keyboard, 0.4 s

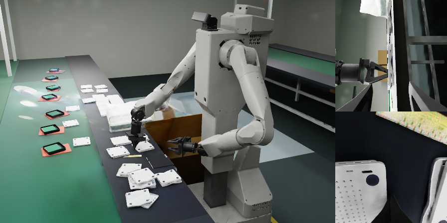R -196 864 1745, -11 99 -7, -88 -13 -46, 0. L 14 863 1781, -94 5 35, 5 100 -1, 44. Camera 876, 0 34 94, 100 0 0

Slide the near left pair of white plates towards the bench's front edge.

R> d19 f1 w9
